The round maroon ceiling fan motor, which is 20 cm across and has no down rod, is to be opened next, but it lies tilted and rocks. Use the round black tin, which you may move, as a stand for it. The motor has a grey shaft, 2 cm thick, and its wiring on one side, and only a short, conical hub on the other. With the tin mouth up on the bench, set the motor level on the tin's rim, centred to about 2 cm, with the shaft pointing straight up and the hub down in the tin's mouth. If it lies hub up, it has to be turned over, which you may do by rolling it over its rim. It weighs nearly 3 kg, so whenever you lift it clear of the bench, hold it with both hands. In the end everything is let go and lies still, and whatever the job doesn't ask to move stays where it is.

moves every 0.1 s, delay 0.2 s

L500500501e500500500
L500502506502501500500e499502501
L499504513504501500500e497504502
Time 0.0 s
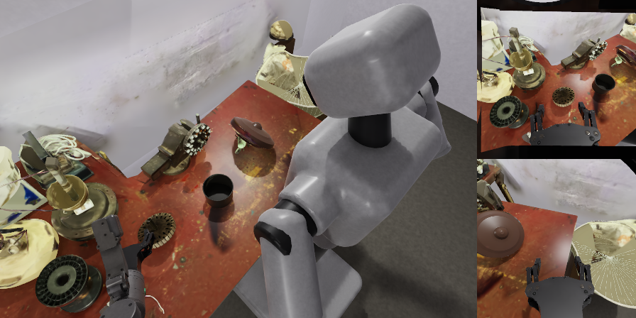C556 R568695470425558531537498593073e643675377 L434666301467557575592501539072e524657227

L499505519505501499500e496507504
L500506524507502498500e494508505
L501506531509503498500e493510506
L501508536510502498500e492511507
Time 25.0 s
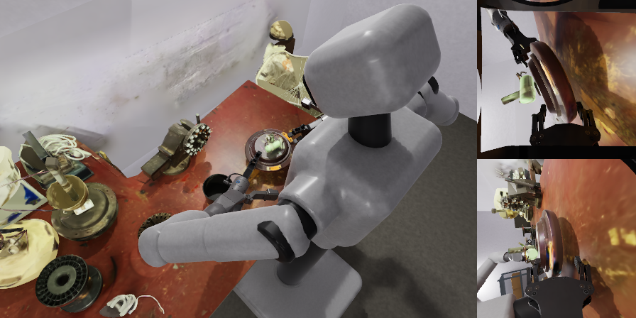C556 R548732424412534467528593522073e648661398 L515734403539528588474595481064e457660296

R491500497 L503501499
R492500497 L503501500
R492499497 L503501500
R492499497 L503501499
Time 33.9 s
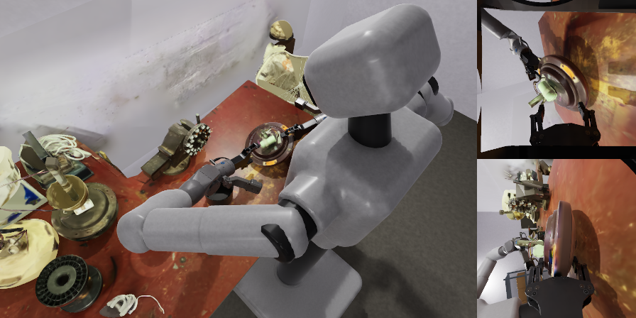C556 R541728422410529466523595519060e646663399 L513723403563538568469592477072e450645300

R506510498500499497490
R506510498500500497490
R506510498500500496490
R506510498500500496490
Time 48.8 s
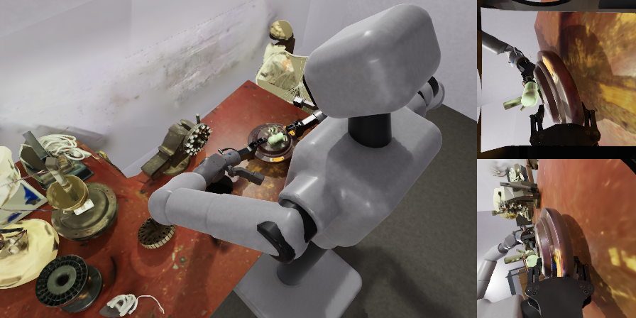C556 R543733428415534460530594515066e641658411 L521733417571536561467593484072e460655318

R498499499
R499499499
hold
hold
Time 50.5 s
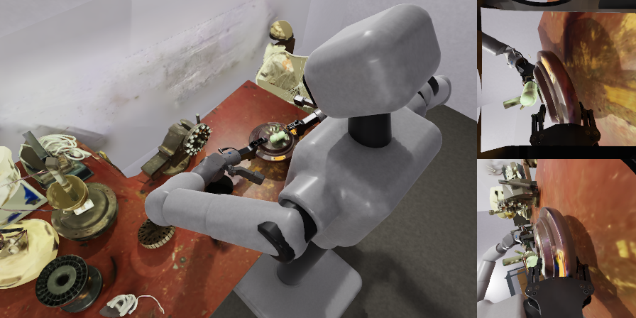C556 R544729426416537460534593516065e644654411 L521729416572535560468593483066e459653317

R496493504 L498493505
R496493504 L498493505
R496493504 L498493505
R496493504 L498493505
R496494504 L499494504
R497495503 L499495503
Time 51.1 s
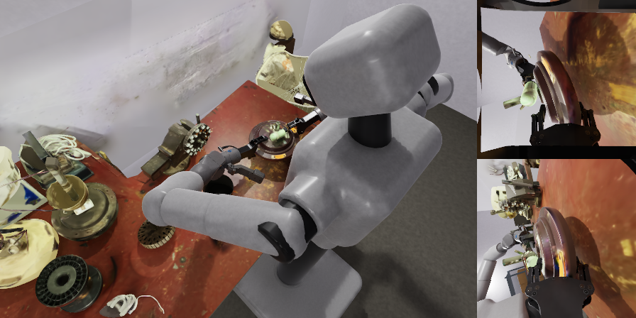C556 R544727427416537460533593516065e645653412 L521728416572535560468593484066e458652316

R498496502 L500496502
R498496501 L500497502
R498498501 L501498501
R498499500
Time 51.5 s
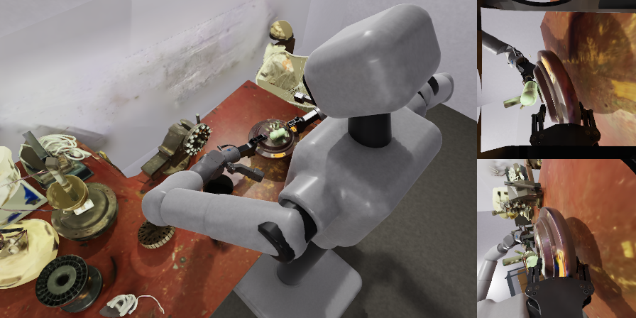C556 R544726427416537460533593516065e645652412 L521727417572534561468594485066e458652316

hold
L502500499
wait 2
L502500499
L502500499
L502500499
L502500499
R497496495 L499497495
R494493491 L496494491
R494493490500499500490 L496493490501500500490
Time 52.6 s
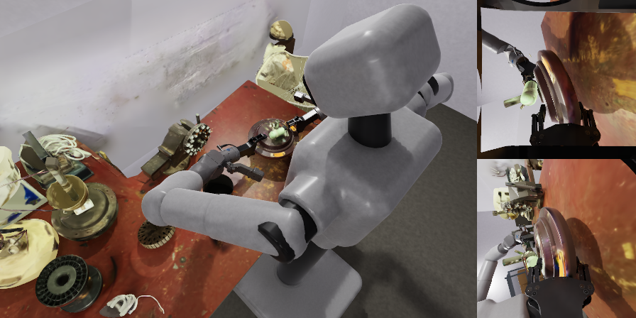C556 R543726428416536461532593516065e645652412 L520726417571534561469594485066e458651316

R494494489 L496494489
R493493488 L496494488
R493493488500498500490 L496494487500500500490
R493493488 L496494487
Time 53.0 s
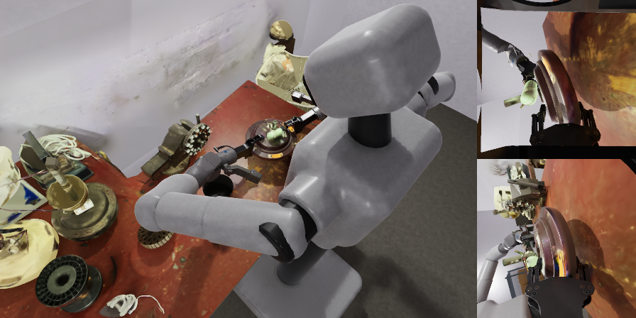C556 R540723424416536460532593517065e646651411 L517723414571533562469594485066e455649312

R494494489 L497494488
R494493489 L497494488500500500490
R494494488500499500490 L497495487
R493494488 L497495486
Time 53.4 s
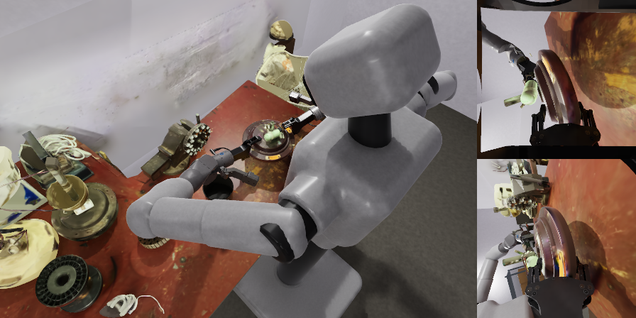C556 R537720421416536459532593517065e647650411 L514720410570533563470594485065e452647307

R493493488500498500490 L496494487499500500490
R493493488 L496494487
R493493488 L497494487500500500490
R493494488 L496495487
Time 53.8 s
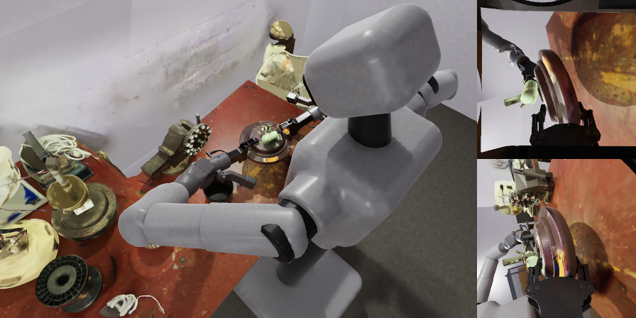C556 R534717417417536458532593518065e647649411 L511717405569532564470594485065e450644302

R493495488500498500490 L496496486500500501490
R492495488 L496495486
R491495488 L495496486499499500490
R492495488 L495496486
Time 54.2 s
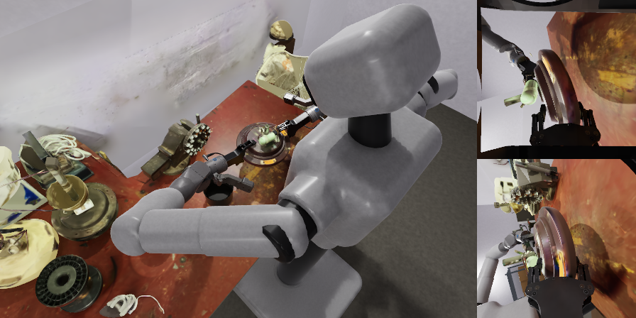C556 R531715412417536457531593518065e648649411 L509715401569532565470594485065e449642297

R493495488500499500490 L496497487
R492497488 L496498487
R491498487500498500490 L494498486500500500490
R490497487 L494498486
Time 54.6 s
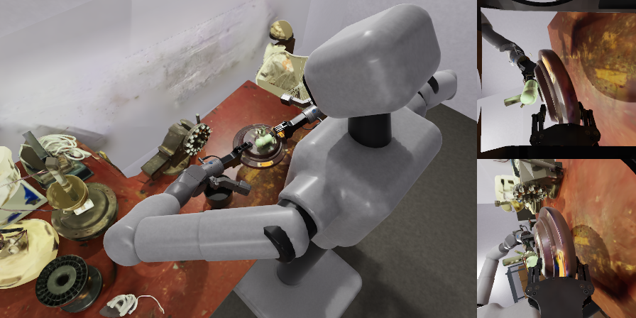C556 R528712409417536456531593519065e647650411 L505713397568532566470594484065e448640292

R490497487 L494498486499499500490
R490497487500498500490 L494498486
R491497488 L494498487
R491498488 L494499487
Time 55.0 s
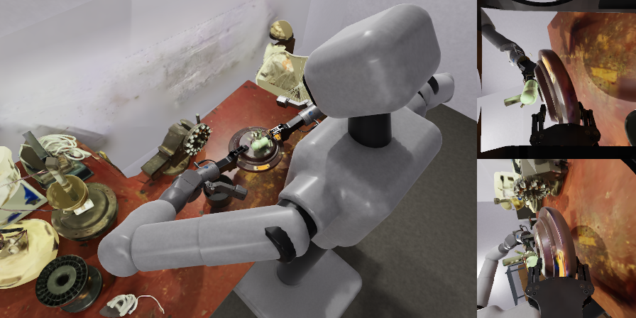C556 R524711404418536455531593519065e646652411 L502711392566532567470594484065e447638287

R490500487 L493501486500500500490
R489500487500498500490 L493502486
R489500488 L493501486499499500490
R490500488 L493501486
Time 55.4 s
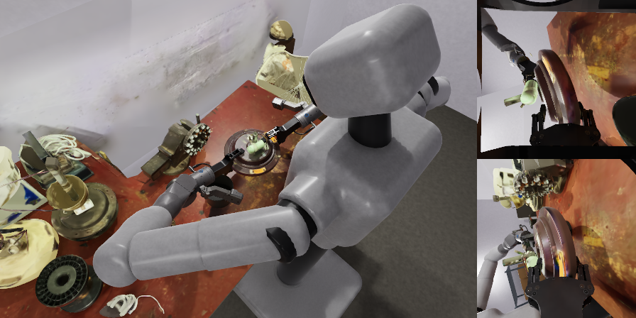C556 R520710400419536454530593520065e645655410 L498710388566532568470594484065e447636282

R490500488500498500490 L493501486
R490500488 L493502487500499500490
R489500489 L492502487
R489501488e492514494 L492502487
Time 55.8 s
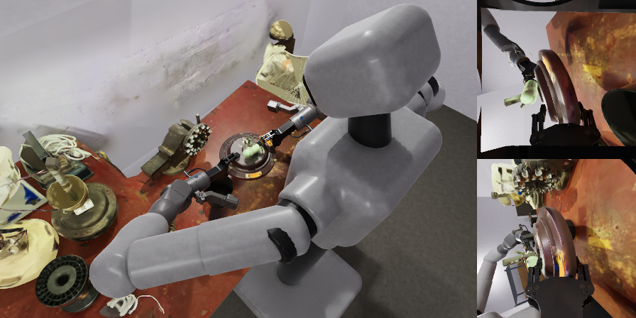C556 R516710396420536453530593520065e642658409 L494710384565533569470594484065e448635278

R488501488500499500490e491514494 L492502487499499499490
R488501489500498500490 L492502487
R489500489 L492502488
R489501489 L492502488499500500490
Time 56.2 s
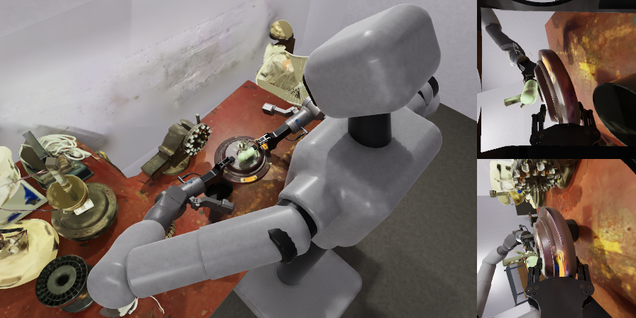C556 R511710393420536452530593521065e640663408 L490710380564532570471594483065e448634274

R488501489500499500490 L491501488
R487501489 L491502488499499500490
R488501489500498500490 L491502488
R488501488 L491503487499499500490
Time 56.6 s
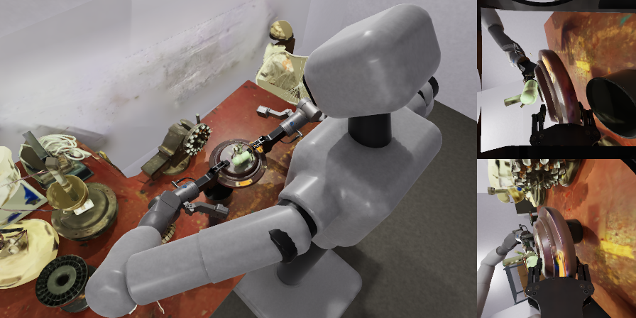C556 R507710389421536451529593521065e636667407 L485710376563533571471594483065e449633271

R488501489 L492502488
R488501489 L491502489
R488501489500499499490 L490503489499499499490
R487501489 L490503489
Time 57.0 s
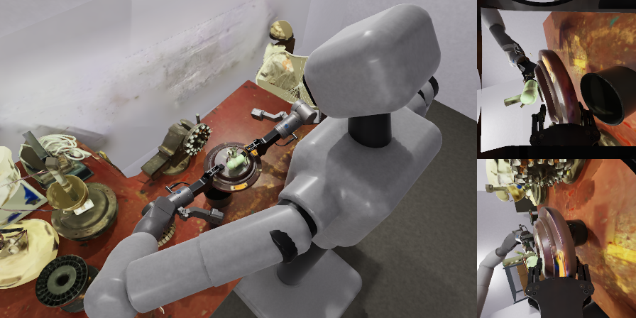C556 R502710385422536449529593522065e632670406 L481710372562533572471594482065e450632267

R488502490500498500490 L491503489
R489502490 L492503489
R490501491 L493502490499499500490
R492501492 L494502491
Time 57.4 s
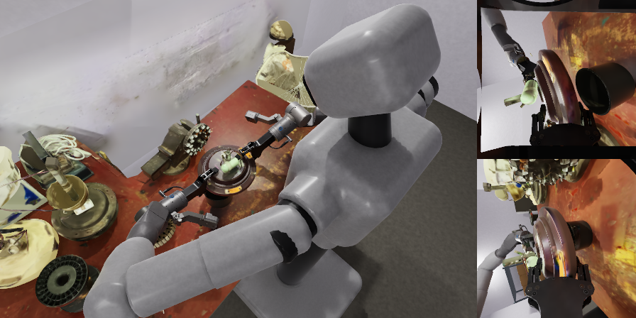C556 R498710382422536448529593522065e628673406 L476710369561533572471594482065e450631265

R492501493500499500490 L495502492
R493501493 L495503492
R493501493 L496503493
R494501493 L496503493499499499490
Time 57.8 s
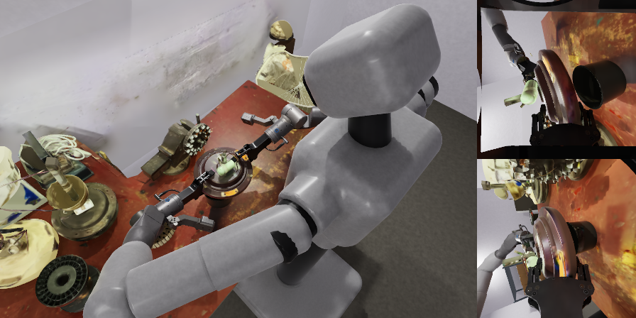C556 R494710380423536448528593522065e625675405 L473710366560533573471594482065e451631264

R494501494500499500490 L497502493
R494501494 L497503493
R495501494 L498503494
R496501494 L499503494
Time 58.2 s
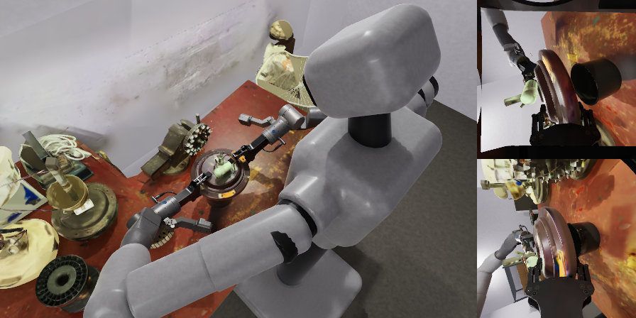C556 R492710379423536447528593522065e623676405 L471710365559533573471594481065e451631263

R496501494 L499503494
R496501494500499500490 L499503494
R497501495 L499503494
R497501495 L500502494
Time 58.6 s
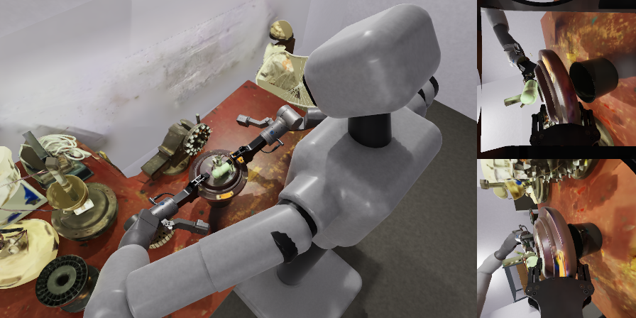C556 R491710378423536447528593523065e621677405 L470710364559533573471594481065e451631263

R497501495 L500502494
R497501495 L500503495
R497501496500499500490 L500503495500499499490
R497501495 L499502495
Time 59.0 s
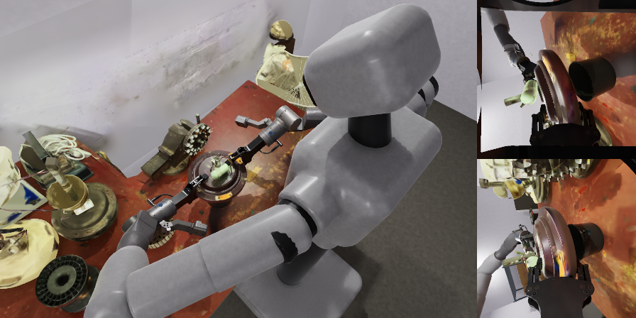C556 R490710377423536447528593523065e620677405 L469710363559533573471594481065e451630262

R497501495 L499502495
R497501495 L499502495
R497501495 L499502495
R497501495 L499502495
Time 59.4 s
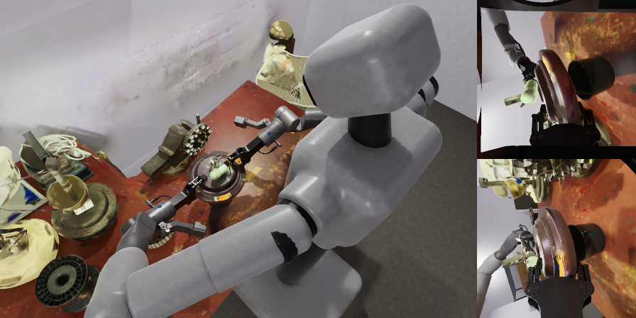C556 R489710376424536446528593523065e619678404 L468710362559532574472594482065e451631262

R497501496 L500502496
R498501496 L501502496
R499501497 L502502497
R500501497 L502502497
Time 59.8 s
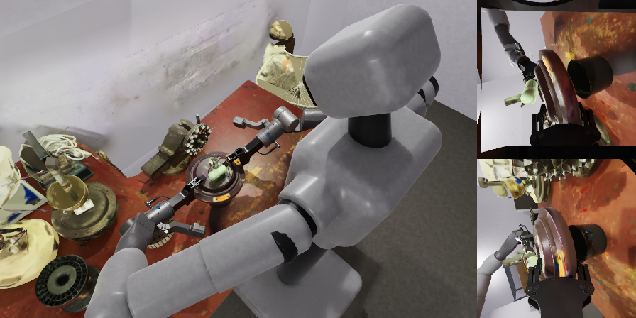C556 R488710376424536446528593523065e618678404 L467710362559532574472594482065e451631262

R500501497 L502502497
R500501497 L502502497
R500501497 L502502497
R500501497 L502502497
R500501497 L502502497
R500501497 L502502497
R500501497 L502502497
R500501497 L502502497
R500501497 L502502497
R500501497 L502502497
R500506497 L503507497
R501510497 L503511497
R501512496 L504514496
R502512496 L504513496
R502511496 L504512496
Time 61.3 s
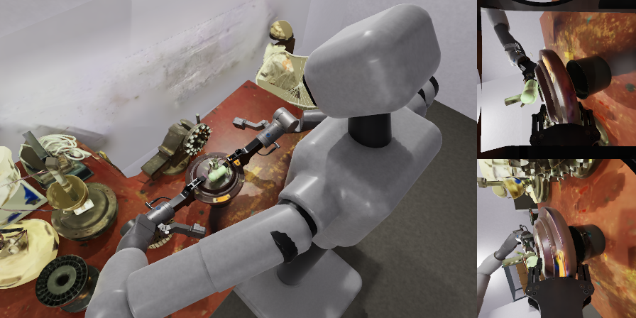C556 R488712376424536446528593523065e618679404 L467712362559532574472594482065e451631263

R502510496 L504511496
R501509496 L504511496
R501509496 L504510496
R501508496 L504509496
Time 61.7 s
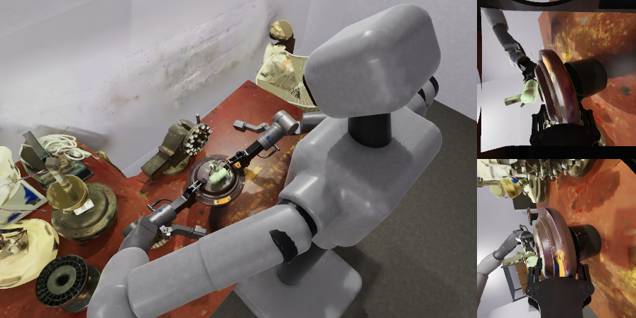C556 R488715376424536446528593523065e618679403 L467715361559532574472594482065e451633264

R501507496 L504509496
R501507496 L504508497
R501505496 L504507497
R501505496 L503506496
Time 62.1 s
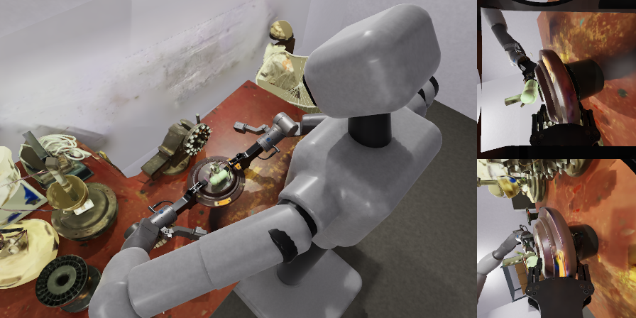C556 R488717376424536446528593523065e618679403 L468717361559532575472594482065e451634265

R501505496 L503507496
R501506496 L503507496
R501506496 L503507497
R500505496 L503507497
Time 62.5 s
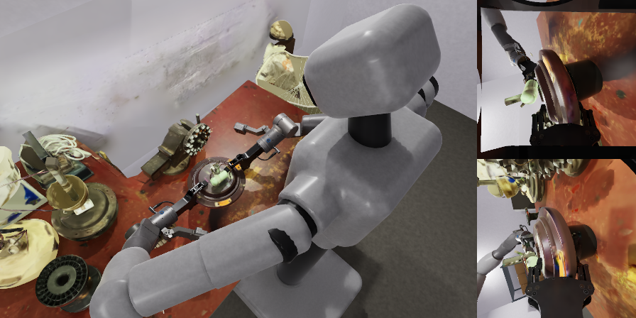C556 R489719376424536446528593523065e618679403 L468719361559532574472594482065e450635266

R500505496 L503506496
R500505496 L503506496
R500505496 L503507497
R501505497 L503507497
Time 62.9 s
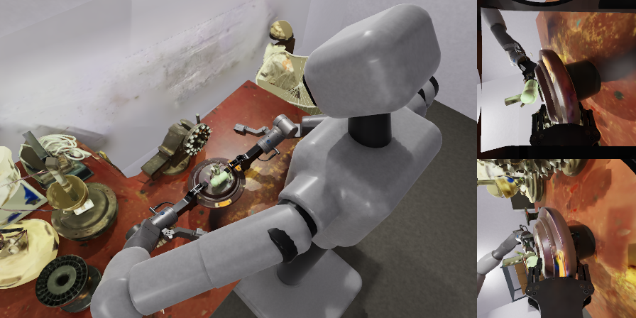C556 R489720376424536446528593523065e618680403 L468720361559532574472594482065e450636267

R500505497 L503506497
R500505496 L503506497
R500504496 L503506497
R500504496 L503505497
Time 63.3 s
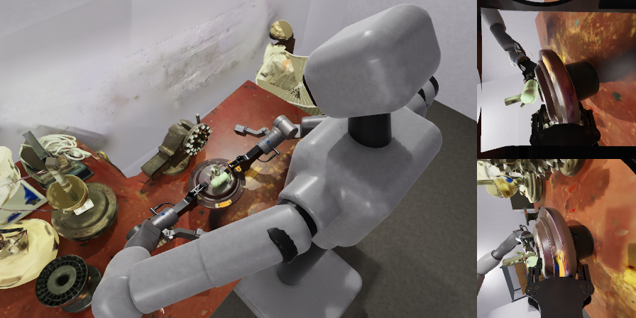C556 R489721376424536446528593523065e617680402 L468721361559532574472594482065e450636268

R500504496 L503505496
R501504496 L503505496
R501504496 L503505496
R501504496 L503505496
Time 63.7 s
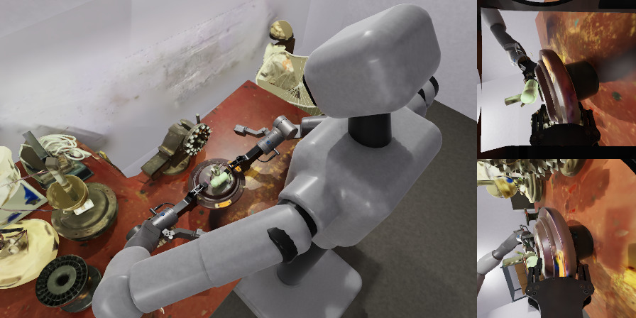C556 R489721376423535446527593523065e617680402 L468721361559532575472594482065e450636268

R501504496 L503505496
R501503496 L503505496
R501503496 L503505497
R501504496 L503505497
R501504496 L503505496
R501504496 L503505496
R501503496 L503505496
R501503496 L503505496
R501504496500499499514 L503505496498500500514
R501504496500499499508 L503505496498500500509
R501504496500499499507 L503505496498500500507
R503506497 L502507495
R503506497 L502507495
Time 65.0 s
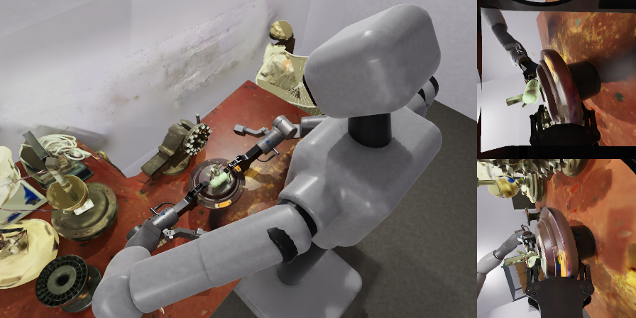C556 R488720376423535446527594522072e617680402 L468721362559531575473595482073e450636268

R503506498 L501507495
R502505499 L500507495
R507503503 L497505491
R511500507 L492503487
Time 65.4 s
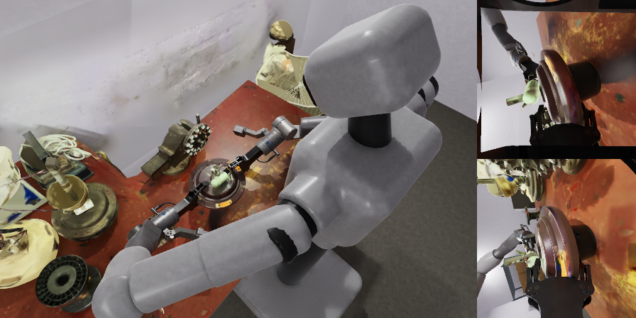C556 R488721375424535446527594522073e617680402 L469721362559531575473595482073e450636268

R512497510 L488500486
R512496510 L486500486
R512496509 L486500486
R512496509 L487500486
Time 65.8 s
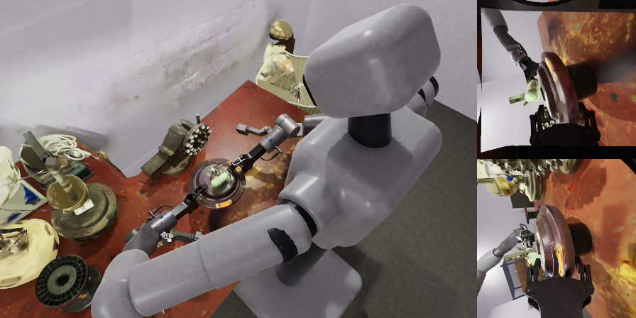C556 R492720377424536445527593523073e620678403 L467720358559531574473595482073e451635266

R512496509 L487500486
R511497509 L488500487
R508498506 L490501490
R507495505 L491498491
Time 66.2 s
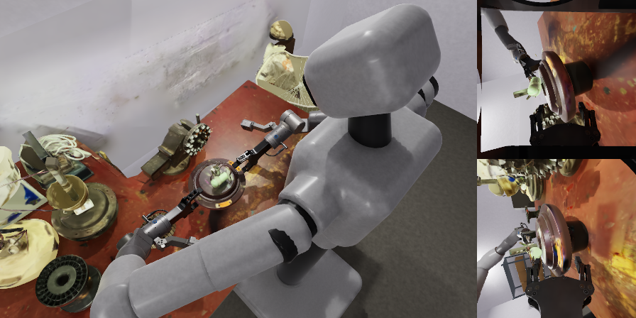C556 R496718380424536445527593523073e624676405 L464718354559531574473595482073e451634264

R508491506 L491494490
R509489507 L490492490
R509489507 L491491490
R508490507 L491491490
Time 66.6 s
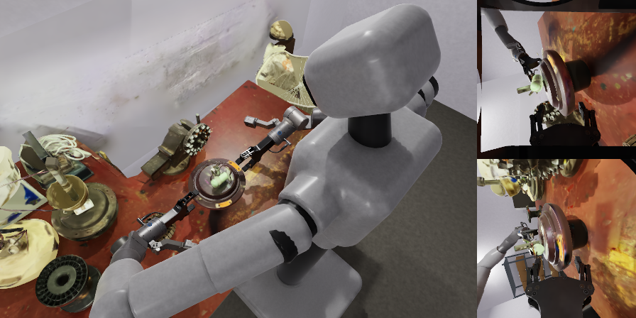C556 R499715382424535445527594522073e627673406 L461716351559532574473594481073e452632261

R508490507 L491490491
R508491506 L491491492
R505495504 L494496495
R502499502 L496501497
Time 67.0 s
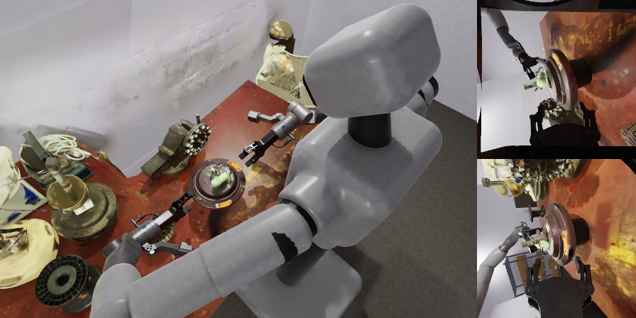C556 R502711384424535445527594522073e630671408 L459712348559532574473594481073e453630258

L497502498
L497502498
L497503498
L497503497
L498502498
L499501498
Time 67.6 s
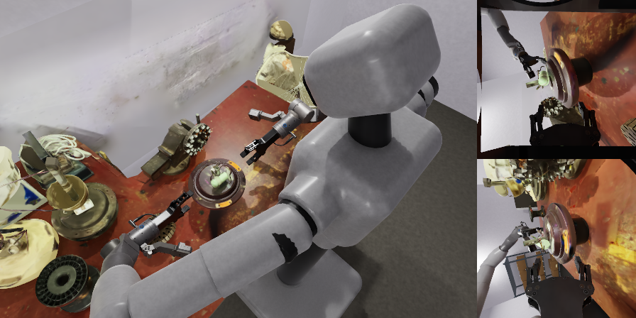C556 R503710385424536446528593523073e631670408 L458711347559532574473594481073e453630257

L499501499
hold
hold
hold
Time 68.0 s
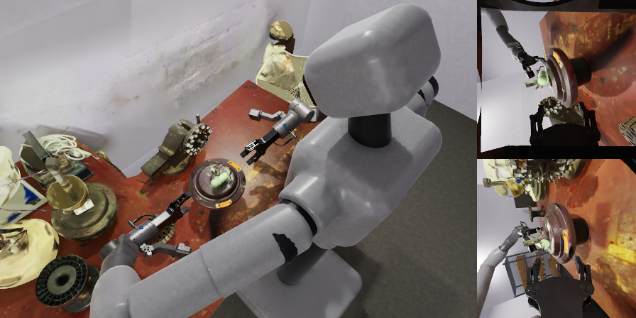C556 R503710385424536446528593523073e631670408 L458711347559532574473594481073e454630257

hold
hold
hold
hold
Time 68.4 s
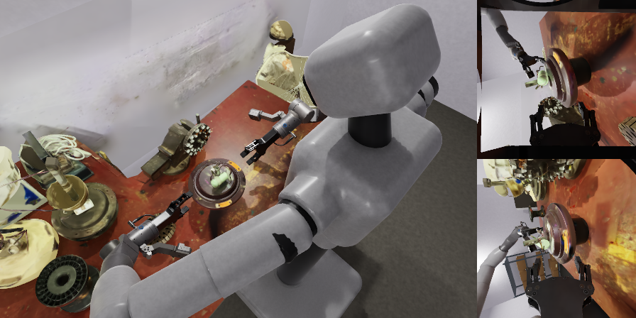C556 R503710385424536446528593523073e631670408 L458711347559532574473594481073e454630257

hold
hold
hold
hold
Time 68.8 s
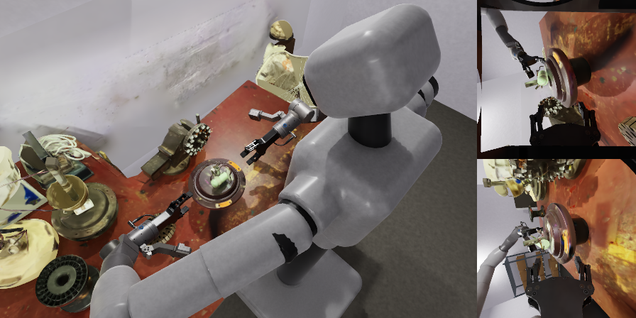C556 R503710385424536446528593523073e631670408 L458711347559532574473594481073e454630257

hold
hold
hold
hold
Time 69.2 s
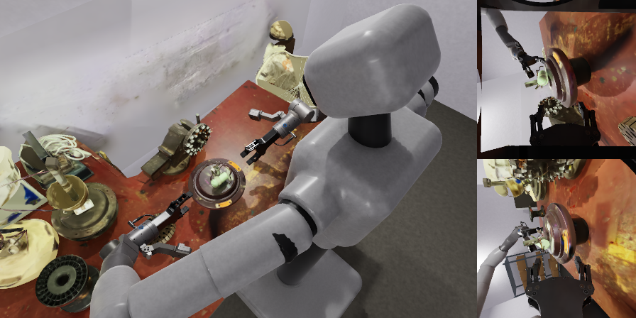C556 R503710385424536446528593523073e631670408 L458711347559532574473594481073e454630257

done
